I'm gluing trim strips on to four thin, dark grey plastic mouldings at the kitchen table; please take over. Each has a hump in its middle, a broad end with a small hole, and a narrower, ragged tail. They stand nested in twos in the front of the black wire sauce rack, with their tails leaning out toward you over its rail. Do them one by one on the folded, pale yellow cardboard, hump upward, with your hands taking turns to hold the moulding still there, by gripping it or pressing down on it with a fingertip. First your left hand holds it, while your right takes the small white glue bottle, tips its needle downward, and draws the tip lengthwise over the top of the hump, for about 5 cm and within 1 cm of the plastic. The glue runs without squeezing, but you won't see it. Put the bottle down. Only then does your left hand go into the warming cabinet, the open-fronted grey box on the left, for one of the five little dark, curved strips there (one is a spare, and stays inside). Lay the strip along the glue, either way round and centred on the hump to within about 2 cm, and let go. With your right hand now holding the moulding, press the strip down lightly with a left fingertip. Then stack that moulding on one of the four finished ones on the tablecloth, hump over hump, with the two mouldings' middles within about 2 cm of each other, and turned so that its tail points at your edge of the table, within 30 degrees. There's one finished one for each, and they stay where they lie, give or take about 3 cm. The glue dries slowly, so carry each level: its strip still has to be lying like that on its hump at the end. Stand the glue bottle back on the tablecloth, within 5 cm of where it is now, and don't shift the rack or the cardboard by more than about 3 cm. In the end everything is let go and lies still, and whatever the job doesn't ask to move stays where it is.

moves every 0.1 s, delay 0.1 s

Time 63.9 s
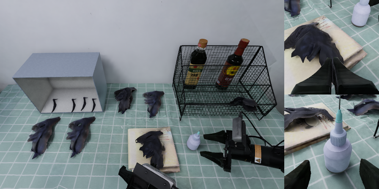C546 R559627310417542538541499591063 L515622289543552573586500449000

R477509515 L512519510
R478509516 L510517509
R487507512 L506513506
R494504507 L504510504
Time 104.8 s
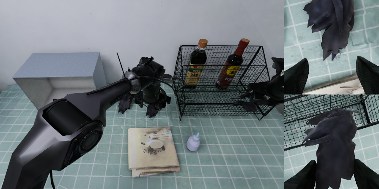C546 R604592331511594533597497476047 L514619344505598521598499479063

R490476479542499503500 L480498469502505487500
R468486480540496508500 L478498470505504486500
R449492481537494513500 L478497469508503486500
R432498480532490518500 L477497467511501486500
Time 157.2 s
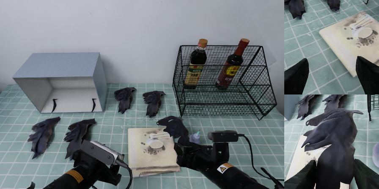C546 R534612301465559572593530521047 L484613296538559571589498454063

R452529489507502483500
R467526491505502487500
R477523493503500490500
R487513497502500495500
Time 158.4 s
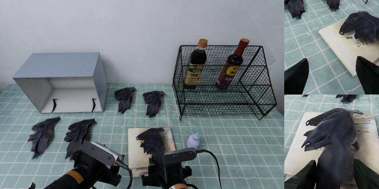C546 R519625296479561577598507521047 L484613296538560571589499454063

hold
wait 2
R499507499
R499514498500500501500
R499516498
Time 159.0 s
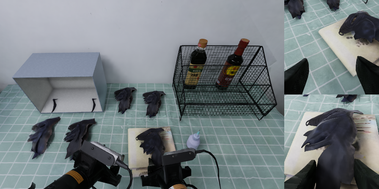C546 R518626296480561577598506521047 L484613296538560571589499454063

R499514499
R501509499
R502505500
R503502500
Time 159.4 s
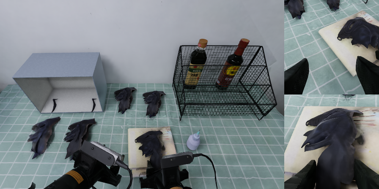C546 R517630296479561577597508521047 L484613296538560571589499454063

R503502500
R503502500
R503502500
R503501500
R503501500
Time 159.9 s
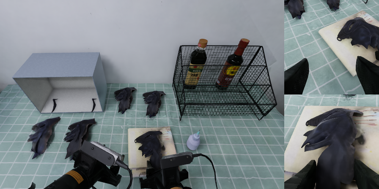C546 R517630296478560577597508521047 L484613296538560571589499454063

R502500500
hold
hold
hold
R500500499500501500517 L500500500500500500460
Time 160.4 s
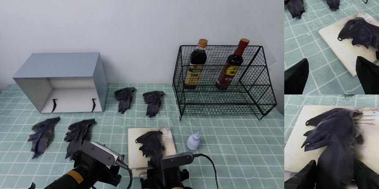C546 R518630296479560577597507521047 L484613296538560571589499454063

R500500499500501500517 L500500500500500500460
R501500500500501500511 L500500500500500500460
L500500500500500500470
L500500500500500500484
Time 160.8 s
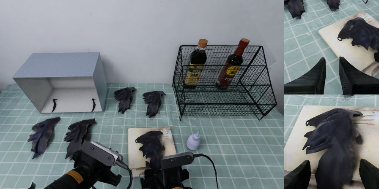C546 R518630296479560577597507521063 L484613296538560571589499454008

hold
hold
hold
R501488494500499502500
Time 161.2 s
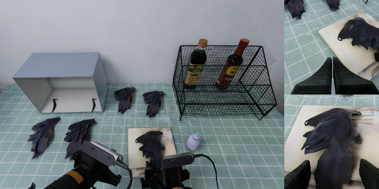C546 R518630296479560577598507520063 L484613296538560571589499454000

R503477489500497504500
R513465488501489508500 L513500497500502499500
R523459491502481511500 L527500493501504498500
R529465497502474508500 L548503489502504496500
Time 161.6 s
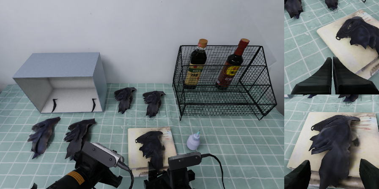C546 R521622293471558576596513526063 L486614294539560570587499451000

R530474501503472505500 L563504488503503495500
R531481503506474498500 L566508488504500494500
R531483503509476494500 L562511488505498495500
R531487504513479488500 L547511491505497495500
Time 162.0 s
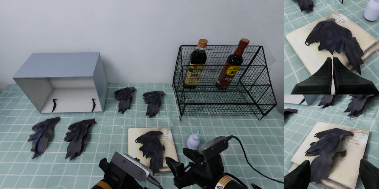C546 R532612295449553568585517551063 L504618290544557569585500447000

R531492505516481483500 L535509494504497496500
R530500506517483479500 L520504498502497496500
R529505507517485477500 L511500500501498497500
R526512508514486478500 L505498502500498497500
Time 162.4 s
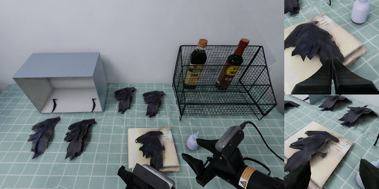C546 R543609299445550567575493566063 L515622288544553572585501448000

R524515510512487480500 L503497502500498497500
R521519511505487487500 L504497501499499497500
R518523511500487493500 L504497501
R515525510494486503500 L503497501
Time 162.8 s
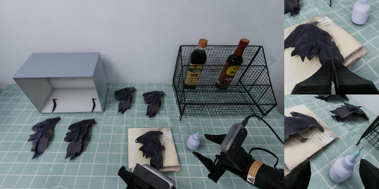C546 R552615303447553566562471573063 L515622288543553573586500449000

R513522512492486510500 L502498501
R512518513491484517500
R511517511491483521500
R509513508494483520500
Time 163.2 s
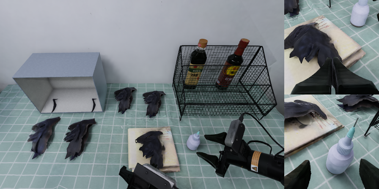C546 R557623308433553552553486583063 L516621288544552573586499449000

R507511504496484517500
R504505501499490510500
R502502499500495505500
hold
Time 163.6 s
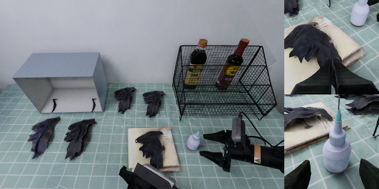C546 R559627310418542539542499591063 L516622288544553573586499449000

hold
R502500501
R502500501
hold
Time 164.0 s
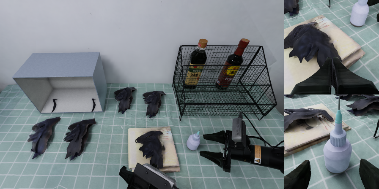C546 R559627310417541538542500591063 L516621288544553573586499449000

hold
hold
hold
R491504506 L505509504
R482508511 L510518509
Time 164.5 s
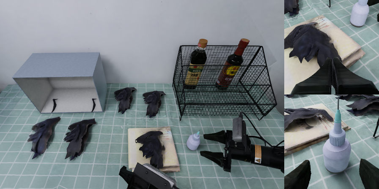C546 R559627310417541538542499591063 L516621288544553573586499449000

R477509515 L510522510
R478509517 L508520509
R487506513 L504515505
R494504507 L502513503
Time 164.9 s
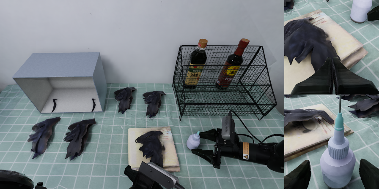C546 R552629313417541537540500591063 L519628291544554572586498449000

R499502503 L501512502
R500501502 L500511502
L500507502
L499505502
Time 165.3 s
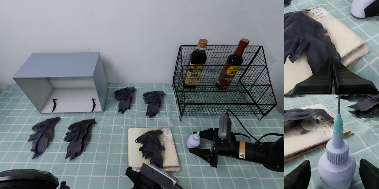C546 R552630314417541537541499591063 L519631291545553572586498449000

L499503502
L498503501
L498503501
L498503501
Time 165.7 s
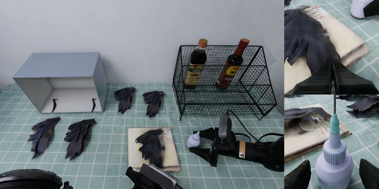C546 R552630315417541538542499591063 L520631291545553572586498448000

L498503501
L498503500
L498503500
L499503500
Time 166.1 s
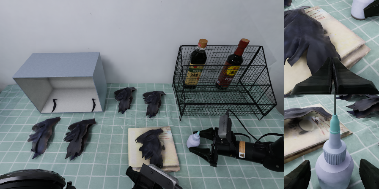C546 R552630315417541538542499591063 L520631291545552573586498448000

L499503500
L499502500
L499502500
L499502499
L499502500
L499502500
L499502499
L499502500
L499502500
L499502500
R500500500500499500495
R500500500500499500495
R500500500500500500490 L499502500
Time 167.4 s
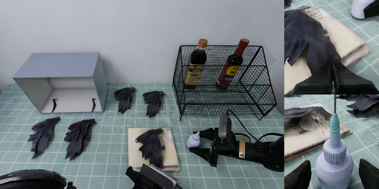C546 R552630315417541538542499591060 L520631291545552573586498448000

R500500500500500500490
R500500500500500500490
R500500500500500500490
R500500500500500500490
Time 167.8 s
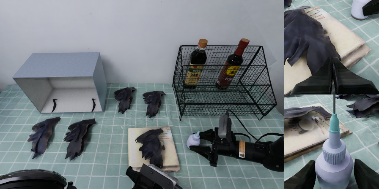C546 R552630315417541538542499591047 L520631291545552573586498448000

R500500500500500500490
R500500500500500500490
R500500500500500500495
R500500500500500500495
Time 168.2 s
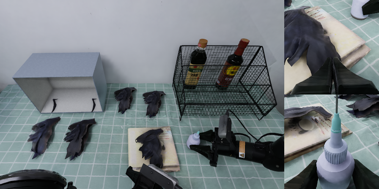C546 R552630315417541538542499591043 L520631291545552573586498448000

R498486500499502498495
R496473500499505495505
R490468498499513491500
R484470496498520488500
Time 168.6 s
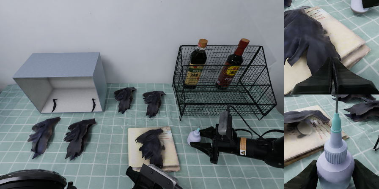C546 R551625316420545541543495590043 L520631291545552573586498448000

R481474496496526490500
R482476497493528495500
R483476498487531504500
R482476497481533510500
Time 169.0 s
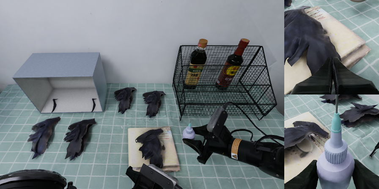C546 R544616314438555556562491578043 L520631291545552573586498448000

R478479496470535516500
R473480497461537521500
R468486495452537524500
R466492493447536524500
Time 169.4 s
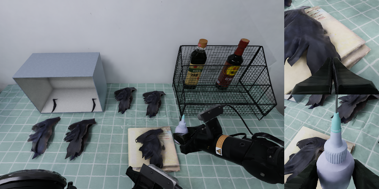C546 R535610312452567557586522547043 L520631291545552573586498448000

R467495492445534527500
R469496491445534529500
R472494492446533531500
R474492494447533532500
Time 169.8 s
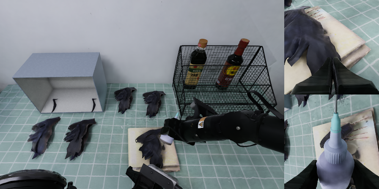C546 R525608310449581530582556487043 L520631291545552573586498448000

R474491495447531533500
R474489496447529533500
R474488496446527534500
R474486497445525536500
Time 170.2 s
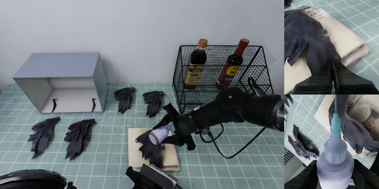C546 R518607308431572505547551428043 L520631291545552573586498448000

R475485497448522535500
R477484499450520534500
R475492492458513527500
R473500485464507521500
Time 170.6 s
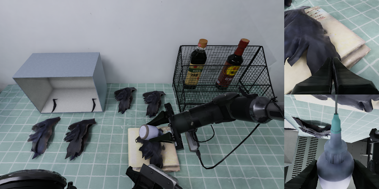C546 R510604307410543492514511402043 L520631291545552573586498448000

R474506482475500512500
R475509479483496507500
R484504485491496504500
R491498493496498504500
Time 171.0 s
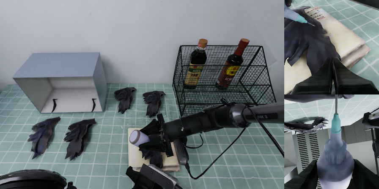C546 R502608302406531484512486402043 L520631291545552573586498448000

R496493498498500504500
R497493500498500503500
R498493500498500503500
R498493499499500503500
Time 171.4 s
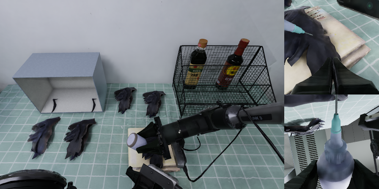C546 R501609301406530483513484402043 L520631291545552573586498448000

R498494499
R499496500
R500498500
hold
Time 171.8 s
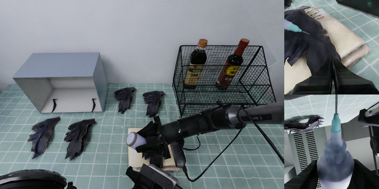C546 R501607301406528483513484402043 L520631291545552573586498448000

hold
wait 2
R500504502499502501500 L499501500500499500505
R501509505498504502500
R500507509499504502500
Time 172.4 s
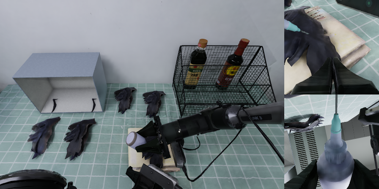C546 R500607301405527484512483402043 L520631291545552573586498448000

R501504512501503501500
R501501514502503501500
R501500517503503501500
R500500519504503501500
